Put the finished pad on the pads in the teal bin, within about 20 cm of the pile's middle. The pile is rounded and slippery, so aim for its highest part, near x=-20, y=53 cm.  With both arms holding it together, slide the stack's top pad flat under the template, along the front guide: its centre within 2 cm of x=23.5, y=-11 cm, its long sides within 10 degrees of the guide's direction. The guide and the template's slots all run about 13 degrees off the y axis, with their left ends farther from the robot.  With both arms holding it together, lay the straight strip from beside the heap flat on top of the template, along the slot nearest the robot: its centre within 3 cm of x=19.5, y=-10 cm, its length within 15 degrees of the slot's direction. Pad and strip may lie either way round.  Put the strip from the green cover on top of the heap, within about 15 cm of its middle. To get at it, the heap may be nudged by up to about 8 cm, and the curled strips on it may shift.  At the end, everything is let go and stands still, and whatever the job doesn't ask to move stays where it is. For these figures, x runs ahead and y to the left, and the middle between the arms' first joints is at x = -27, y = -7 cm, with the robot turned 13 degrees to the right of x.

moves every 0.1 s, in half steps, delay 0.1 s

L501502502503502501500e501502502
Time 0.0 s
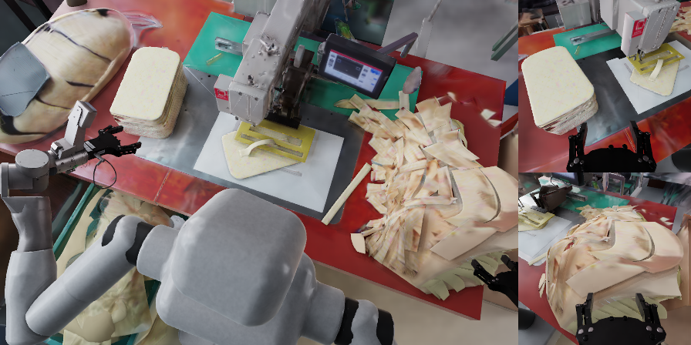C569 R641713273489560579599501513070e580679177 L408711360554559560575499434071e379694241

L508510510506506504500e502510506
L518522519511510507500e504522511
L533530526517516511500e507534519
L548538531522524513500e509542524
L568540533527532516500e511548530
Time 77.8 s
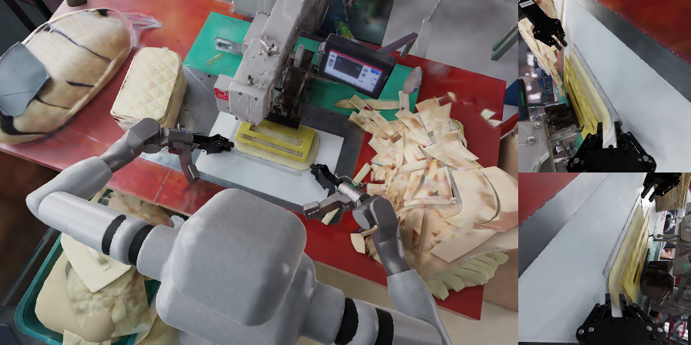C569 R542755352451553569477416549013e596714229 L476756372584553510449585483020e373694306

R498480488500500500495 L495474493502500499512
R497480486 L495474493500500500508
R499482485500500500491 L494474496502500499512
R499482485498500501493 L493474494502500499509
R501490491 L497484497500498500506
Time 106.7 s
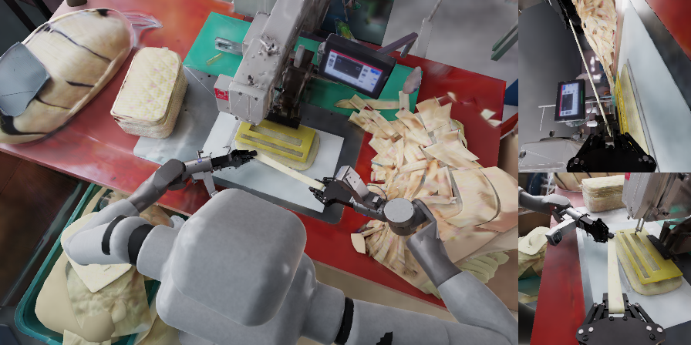C569 R538733330429552548556499583021e614675226 L497745361597502526498600499007e386720285

L500504500499500503494
L500504500501500502494
L500504500501500502494
hold
hold
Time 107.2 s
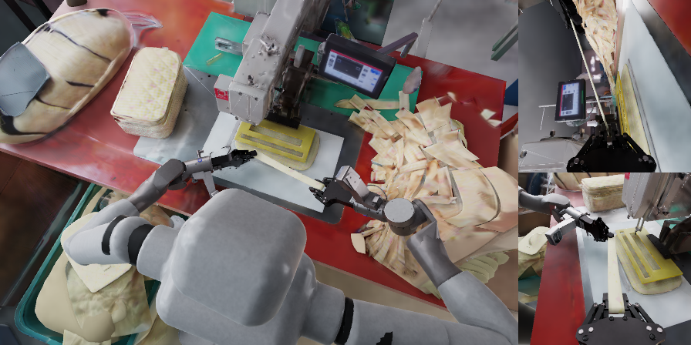C569 R538733330430552548556500583021e614675226 L498745361597503526497600499007e386720285

L500498500
L500490500
L499492498
L499494498
L500496500
L500496500
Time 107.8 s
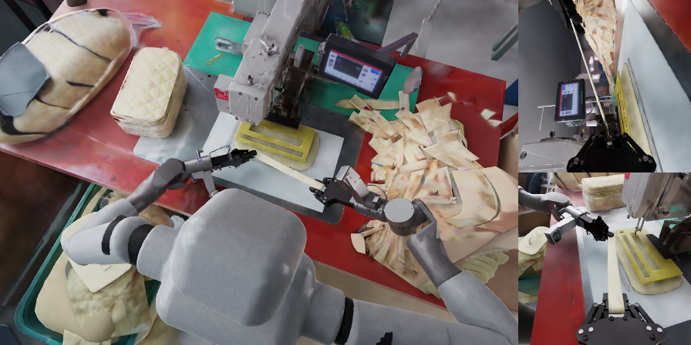C569 R538733330430552549556499583021e614676227 L497744361596504526496600499007e385719285

L502496499
L502496499
L500496500
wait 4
R497506510498496501490 L496500506498498501504
R496510518 L492504512499496503500
R496512523497494499490 L490506514499496503500
R496514523499494498490 L490506514499496503500
R496512525 L490504514499494503500
R496512523497496499490 L492504514499494503500
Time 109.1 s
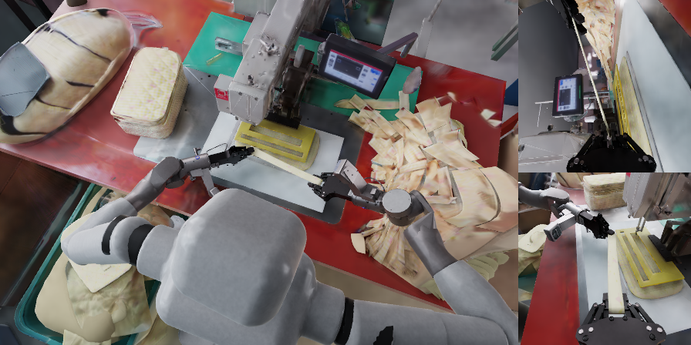C569 R537736336428552545553499585021e614679233 L495745365595506530494600498007e385719285

R498514522497494499490 L492506514499496503500
R496514525 L492506514499496503500
R496514525499496498490 L492504514499494503500
R496514523499494498490 L492504514497494503500
R496514523 L492504512497496503500
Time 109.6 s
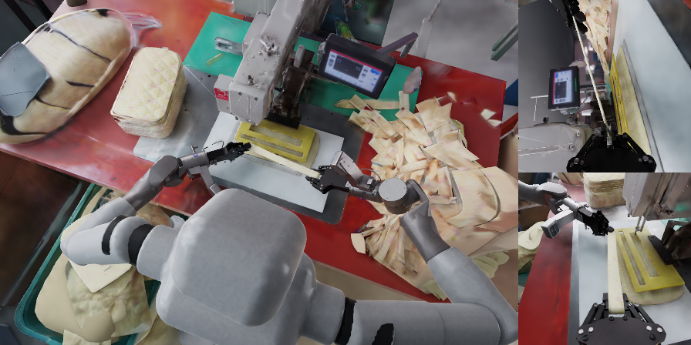C569 R537739341427554542549499587021e614683240 L492746369593509535492600497007e385719285

R496514523497496499490 L492504512499496503500
R496514523497494499490 L493506511499496503500
R496514523 L493506511499496503500
R496514523499496498490 L493504511499496503500
R496514523499494498490 L494504513499494503500
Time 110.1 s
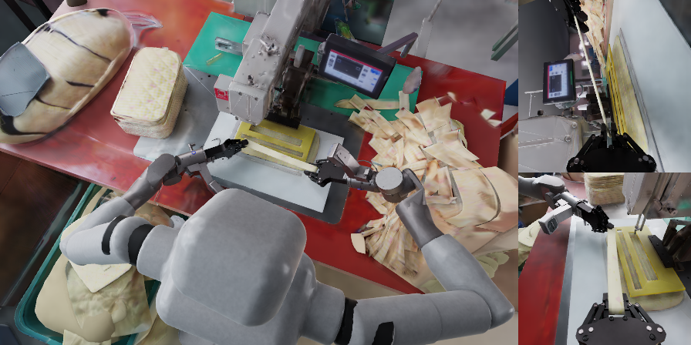C569 R536742347426555538546499589021e612686248 L490747373591512539489599495007e385718285

R496512523 L494504513499494503500
R496514523497496499490 L493504511497496503500
R496514523497494499490 L493504511497496503500
R496514525499494498490 L494504513499496503500
R496514523 L496504512499494503500
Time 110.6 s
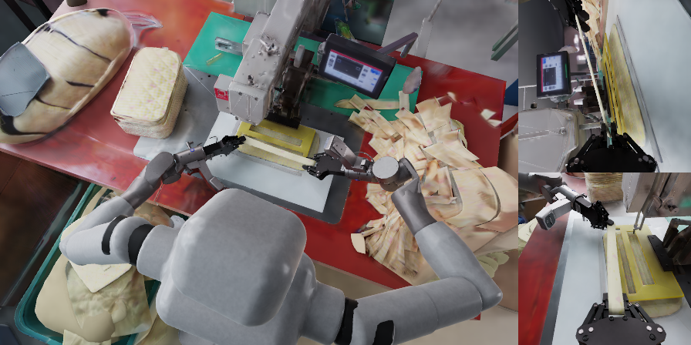C569 R535745353425556535542500591021e610688255 L488748377589515543487599493007e384718285

R496512523497496499490 L496504512
R497508514 L498502505
R497508514500496500490 L498502505498498501500
R497510514 L498504505498496501500
R497510514499498498490 L498502505
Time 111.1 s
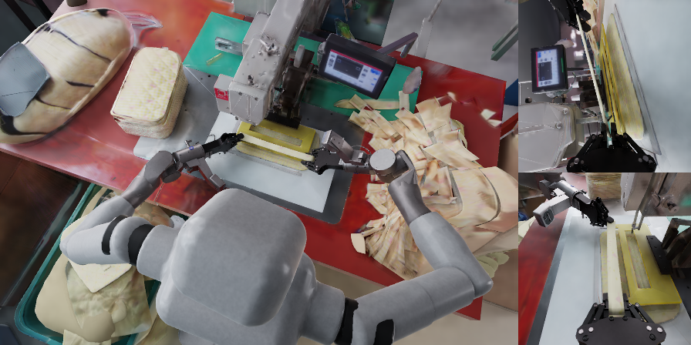C569 R535747358424557532539499592021e607690261 L486749380587517547485599492007e385718285

R496508512497496499490 L500504504498498501500
R497508514 L500504504499498503500
R497508514 L500502506
R497506510499498498490 L501502504500498500500
R496506508 L501502502
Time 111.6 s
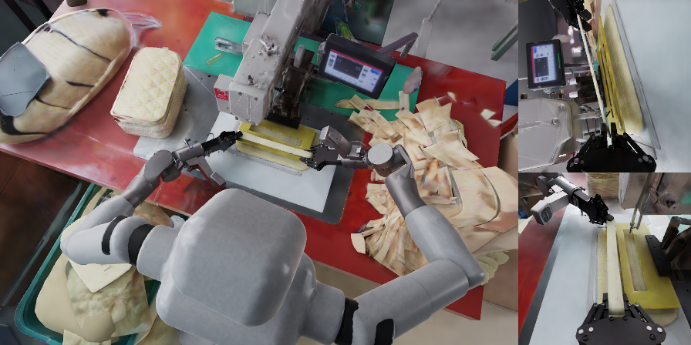C569 R534749361424558530537500593021e606691265 L485750382586518548484598491007e385719285

R496506508 L501502502498498501500
R496506508498496501490 L501502502
R497506510 L501500502
R496506508 L501502502498498501500
R497504503
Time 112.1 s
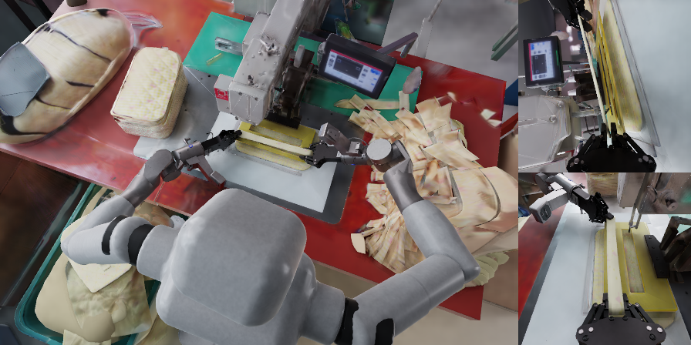C569 R534750363424558529535500594021e604691268 L484751383584520550483598490006e385719285

R497504503 L502500499
R497504503 L502502499
R498504505499498498490 L503502501
R498504505 L503502501500498500500
R498506505
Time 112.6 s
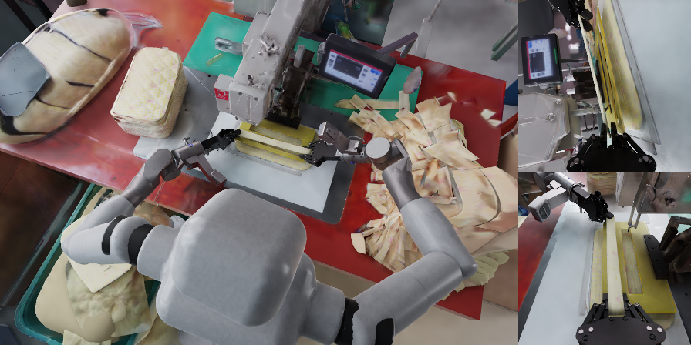C569 R534751365424559528534500594021e603691270 L484751384584520551483598490006e385719285

R497506503 L502502499
R497506503500498500490
R497506503 L504502499
R498508501 L503504497
R497508499 L505504496
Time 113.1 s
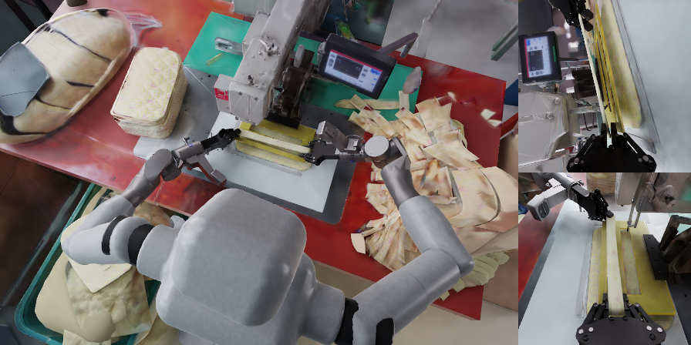C569 R534752366424559528534499594021e602692271 L483751385583520552482598490006e385719285

R499508496 L505504496
R499506496 L505502496
R499506496 L505502496
R499506496 L505502496
R499506496 L505502496
R499504496 L505500496
R497502499 L505500496
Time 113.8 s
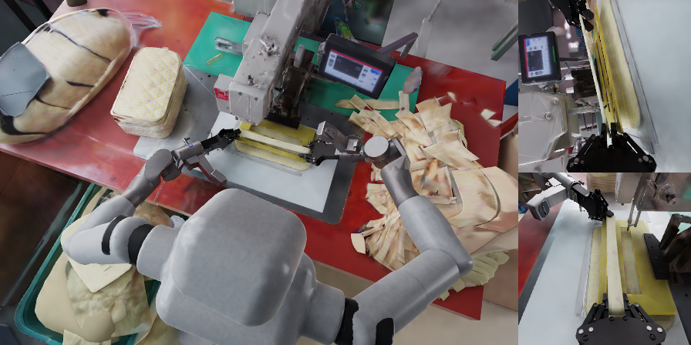C569 R534752366424559528534499594021e602692271 L483752385583520552482598490006e386719285

R497502499 L505500496
L505500496
L505500496
L505500496
L505500496
L505500496
L505500496
L505494496498500501514
L505490496498500501508
L494492489500500500505
R509502501 L486496484
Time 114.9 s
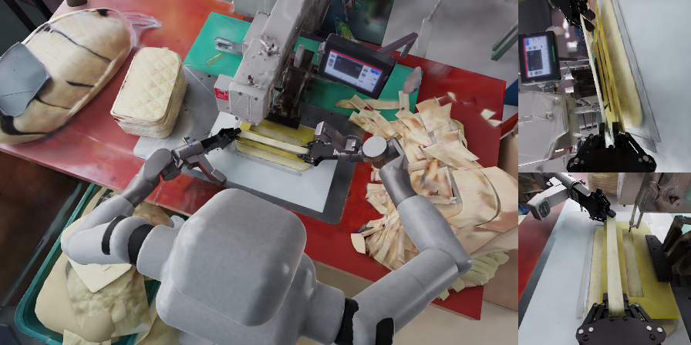C569 R532752365424559527533500594021e602692272 L483750384583521551482598489012e384718284

R509504501 L475500486
R506506500 L472500489
R504508500 L472500489
R504508500 L472500489
R503506501500500500514 L475496490
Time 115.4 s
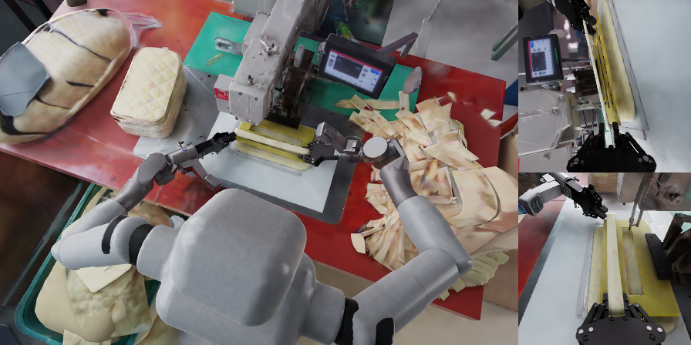C569 R533753365424558527533499594021e602692272 L478750380583521551482598489013e381715281

R503506501498500501513 L478492491
R502506499497500499510 L478490493
R504508500 L478490493
R504498500 L478490493
R504488499 L480490492
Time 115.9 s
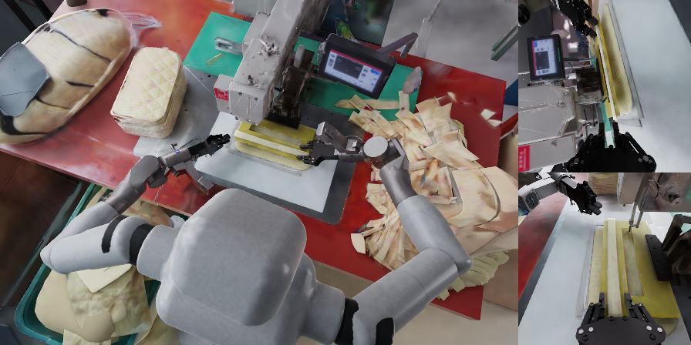C569 R533753365423558527533500594032e602692272 L473748377583521551482598489013e378711278

R504488500 L485494495
R503484501 L488494496
R501480502 L486494497
R501478504 L484492497
R501478504502502499489 L486494497
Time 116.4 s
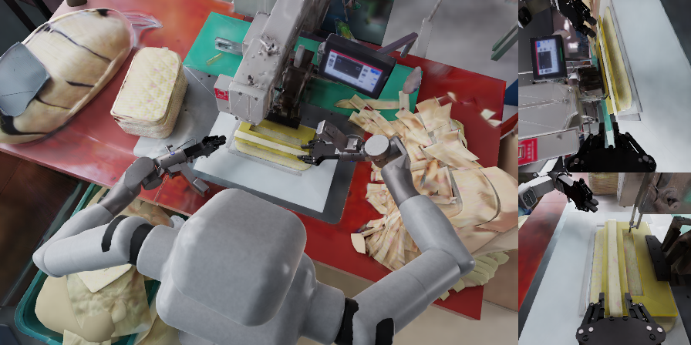C569 R533750365424559526533501594033e603691271 L470747375583521551482598489013e376708276

R501480504502502499489 L486494497
R501482504503500501493 L486494497
R502484506 L489494498
R501484504500500500488 L494496500
R503484503500500500488 L494498502
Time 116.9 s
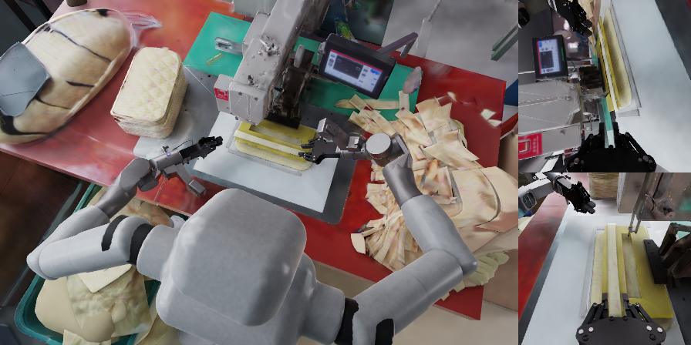C569 R533747365424559526533500594019e603690271 L468746374583521551482598489013e374706275

R501486504502500499492 L497498503
R501488504 L497498503
R501488504 L497498503
R504488505 L497500503
R504490505 L497500503
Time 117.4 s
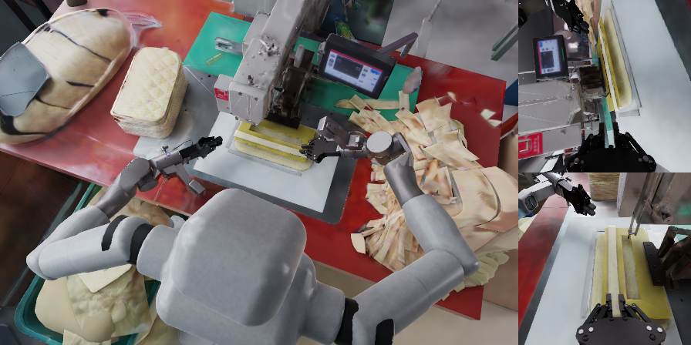C569 R533745365424559526533500594011e604689271 L468745374583521551482598489013e374706275

R501490504500502500489
R501488502500502500489
R501486504
R502488506
R501488504
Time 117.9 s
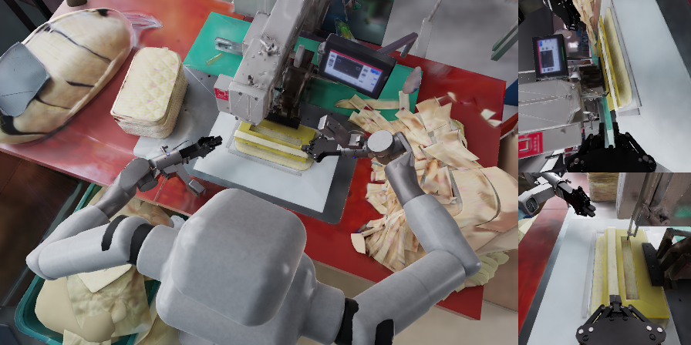C569 R533743365424559527533500594000e604689270 L468745374583521552482598489013e374706275

R501488504
R501488504
R501490504
R501492504
R503494503
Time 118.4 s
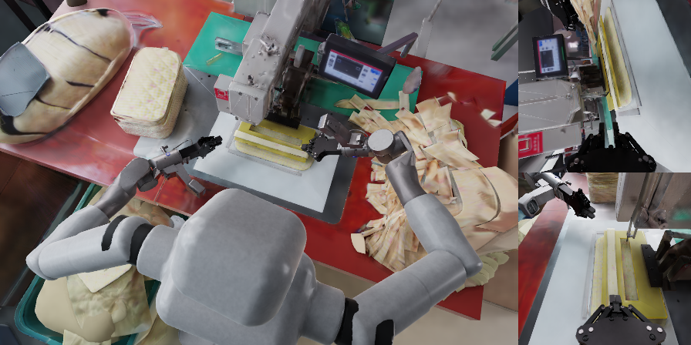C569 R533742365424559527533500594000e604688270 L468745374583521552482598489013e374706275

R503494503
R501496502
hold
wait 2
R511510519504506494500e497504503
R543536563513520478500e490514508
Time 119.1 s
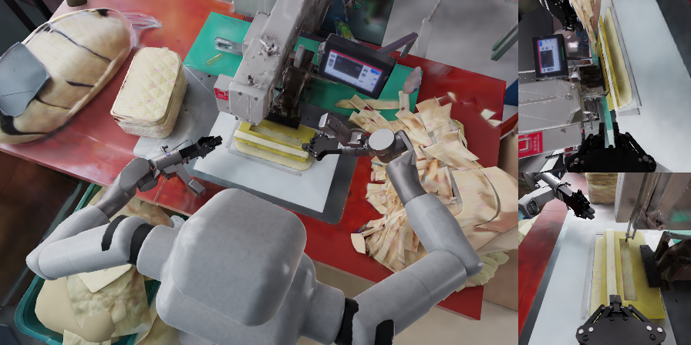C569 R534742367425560529535498594000e604689271 L468745374583521552482598489013e374706275

R581556609525538463500e483528511
R603554624532546458500e478534510
R604536607530540461500e480532510
R571520565520526473500e485524506
R526510524507510491500e492512503
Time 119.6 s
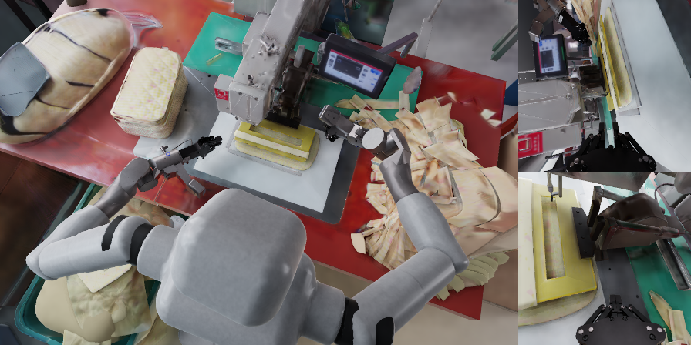C569 R558751393463567564556461573000e601694273 L468745374583521552482598489013e374706275

R503506503
R500504500
R499504498
R499504498
R497504499
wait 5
R513504517505504496500e493506505
R540512556516516481500e477520517
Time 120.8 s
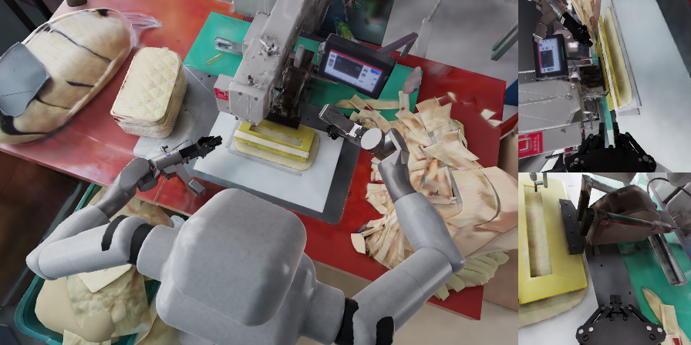C569 R559752395465567566557459571000e598696274 L468745374583521552482598489013e374706275

R563516590529526468500e458534531
R563516594534530464500e447542535
R553514574529526468500e447540530
R529510543518516480500e462528518
R510506515506506493500e484512508
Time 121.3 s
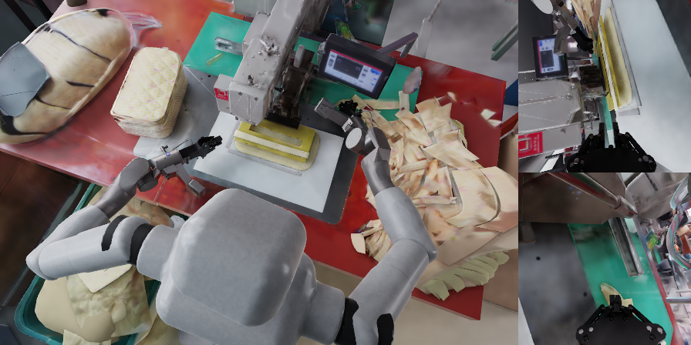C569 R574754415499552586553428544000e589703280 L468745374583521552482598489013e374706275

R503502503
hold
hold
hold
R504502505
R507506508
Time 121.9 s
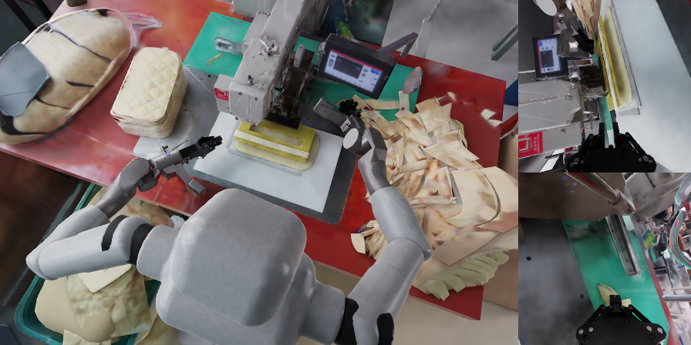C569 R574755415499552585553428544000e588704281 L468745374583521552482598489013e374706275

R507506508
R507504508
R505504507
R505504507
R505504507
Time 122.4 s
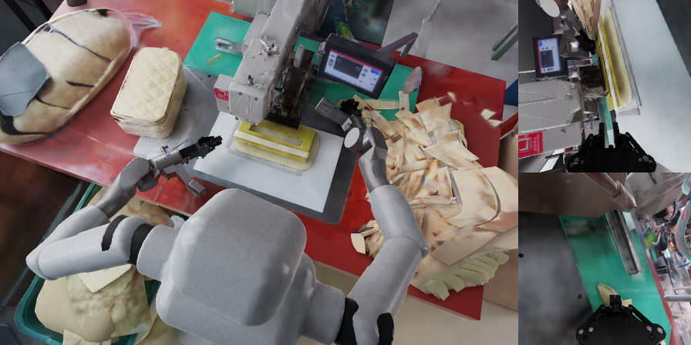C569 R576757417499552585553428544000e586704282 L468745374583521552482598489013e374706275

R507504506
R507504506
R504504505
R501504504
R501506502
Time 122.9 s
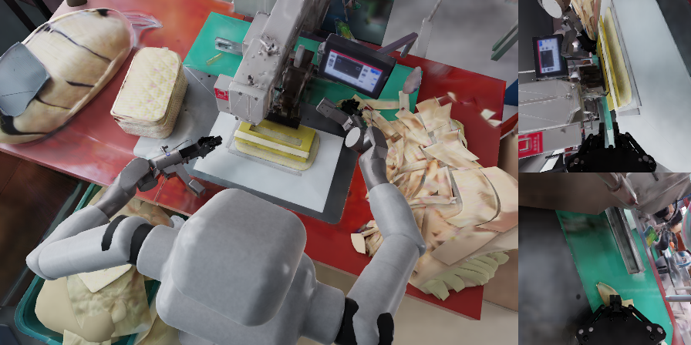C569 R577759418499552585553428544000e585704283 L468745374583521552482598489013e374706275

R501506502
R500508500
R500512500
R499514498
R500514496
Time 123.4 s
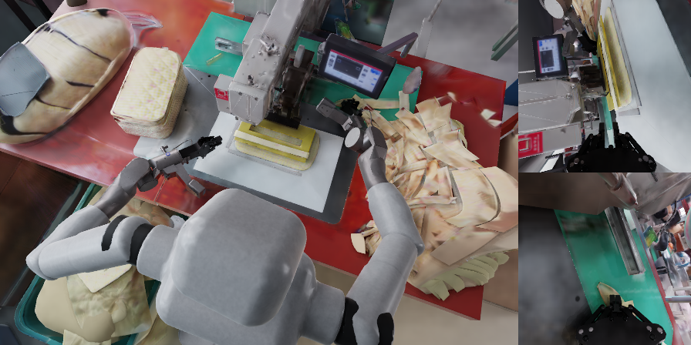C569 R577759419499551586553427543000e584704284 L468745374583521552482598489013e374706275

R500512494
R500512494
R500512494
R500512494
R500512494
R500512496
R500512496
R500512494
R500512494
R500512494
R500512494
R500512494
R500512494
R500512494
R496512495
R494512496
R492512496498502501500
R488512496
R485512495
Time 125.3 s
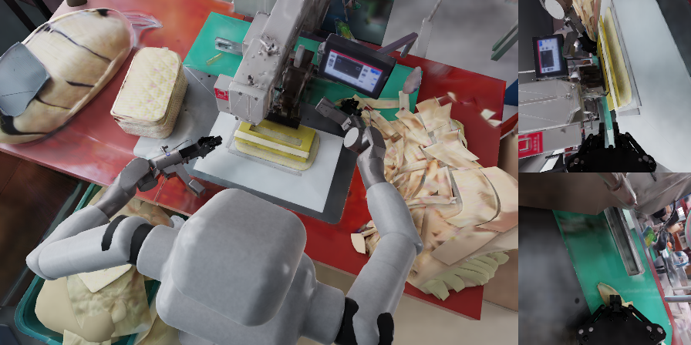C569 R576759419501550586553427542000e583705284 L468745374583521552482598489013e374706275

R483512495
R484512497
R484512497497500503500
R488512496
R488512496
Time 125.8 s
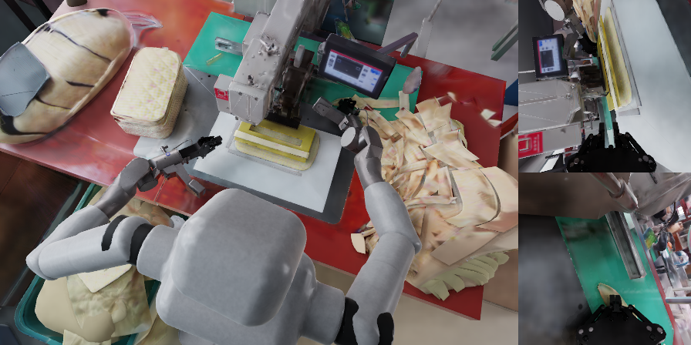C569 R574759420501550586554427542000e582705285 L468745374583521552482598489013e374706275

R487512494
R485512495
R485512495497500503500
R483512495
R483512495
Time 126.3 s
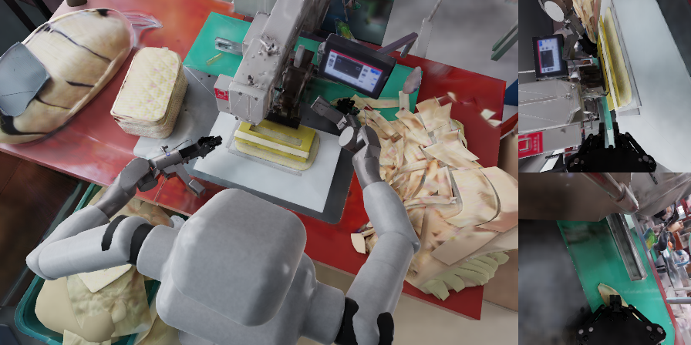C569 R573759420501551586555428542000e582705285 L468745374583521552482598489013e374706275

R484512497
R484512497499500503500
R486512497
R488512496
R487512494497500503500
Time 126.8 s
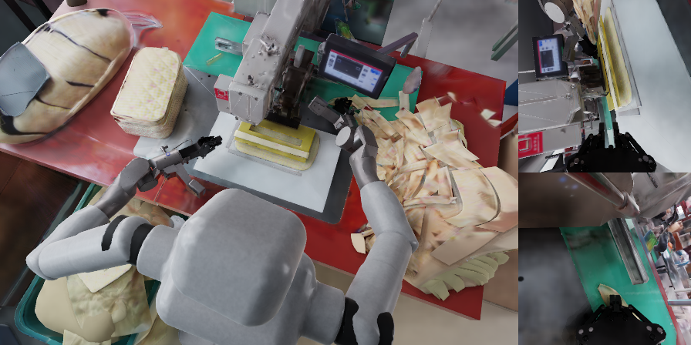C569 R570759420501550587555428541000e581706285 L468745374583521552482598489013e374706275

R485512495
R485512495497502503500
R484512497
R483512495
R486512497498500505500
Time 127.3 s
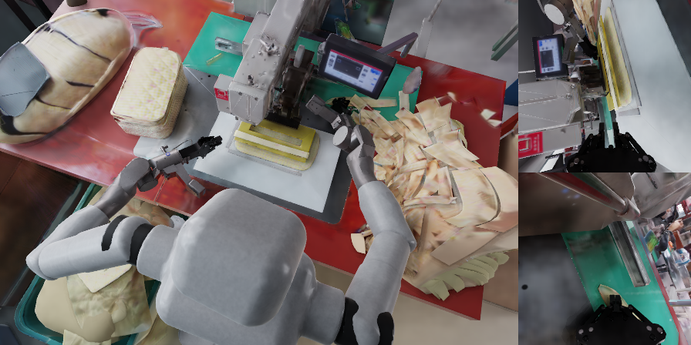C569 R568759421501550587557429541000e580706286 L468745374583521552482598489013e374706275

R488512496498502505500
R488512496498502505500
R488512496498502505500
R485512495498504505500
R485512495498504505500
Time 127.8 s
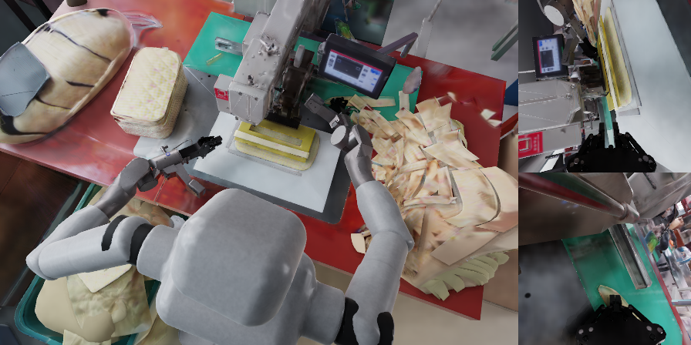C569 R567759421502550587560430539000e579707286 L468745374583521552482598489013e374706275

R483512495498502507500
R486512497498502505500
R486512497498502505500
R488512496498502505500
R490512495498504505500
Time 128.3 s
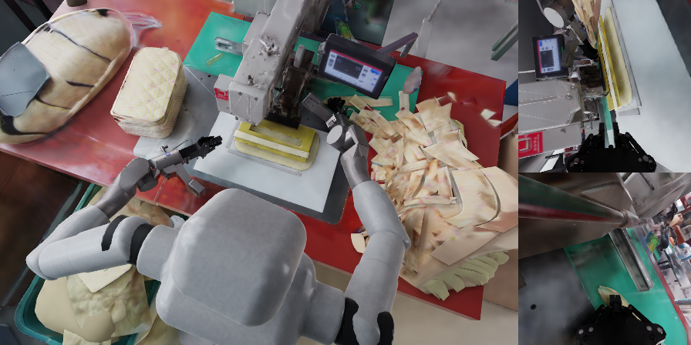C569 R564759421502550587563432538000e577708286 L468745374583521552482598489013e374706275

R490512495498504505500
R488512496498502505500
R488512496498502505500
R490512495
R493512494
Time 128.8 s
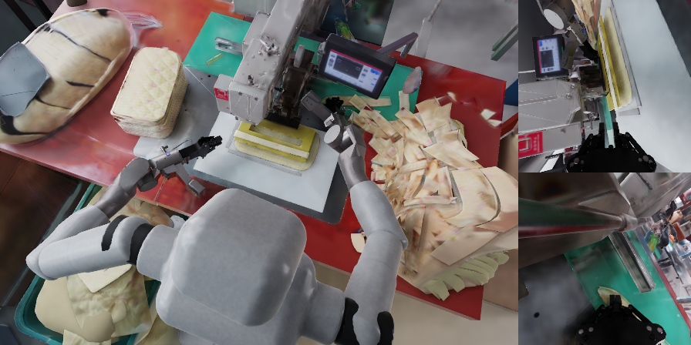C569 R563759422502549587566434536000e576708287 L468745374583521552482598489013e374706275

R495512493
R496512495
R498512494
R498512494
R498512494
R498512494
R498512494
R498512494
R498512494
R498512494
R498512494
R494512496497502503500
R492512495498504505500
R490512495498504505500
R488512496498502505500
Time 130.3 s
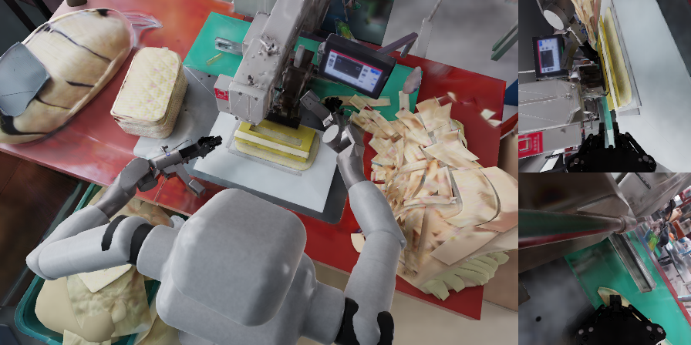C569 R562759422503549587568435534000e575709287 L468745374583521552482598489013e374706275

R486512497498502505500
R490514495498504507500
R490512495498504507500
R490512495498504505500
R488512496498504505500
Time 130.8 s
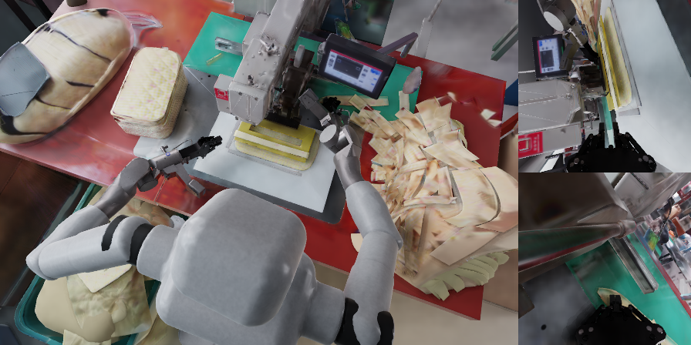C569 R560759422504549587571437531000e573710287 L468745374583521552482598489013e374706275

R488512496498504505500
R490514495496506506500
R490514495496506508500
R488512496498504507500
R492512495498504505500
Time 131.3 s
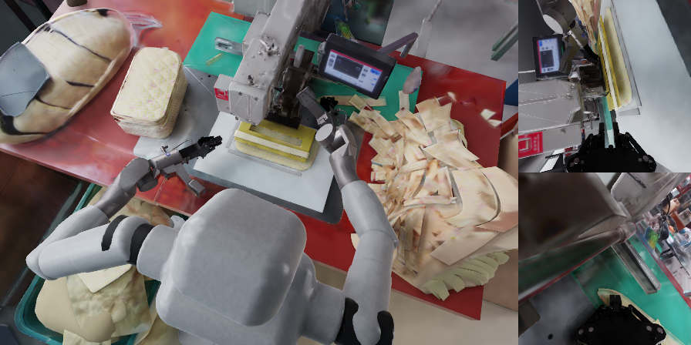C569 R558759422505548587575441528000e571711287 L468745374583521552482598489013e374706275

R492514495498506505500
R490512495498506507500
R488512496496504506500
R490514495495502504500
R490512497497502503500
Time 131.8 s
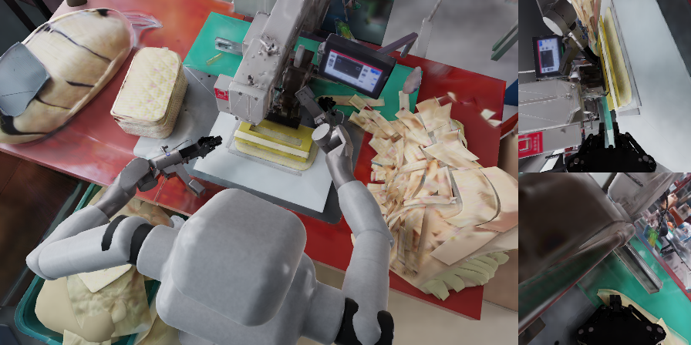C569 R556759423507549587578443526000e569712288 L468745374583521552482598489013e374706275

R492512496497504503500
R492512495
R490514495498502505500
R492504496
R496494495
